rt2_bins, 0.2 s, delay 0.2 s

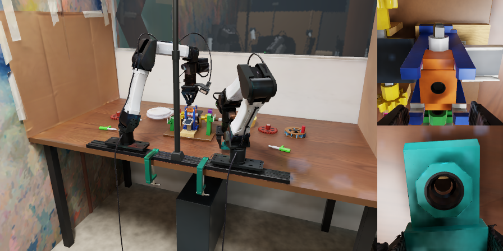R 137 -180 37, 20 4 -98, 20 -98 0, 52. L 297 52 175, -1 -2 -100, -100 -6 1, 47. Camera -982 -405 575, 88 32 -36, 34 -94 0

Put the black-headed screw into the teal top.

0 128 155 146 128 127 140 224 124 137 146 124 126 135 128
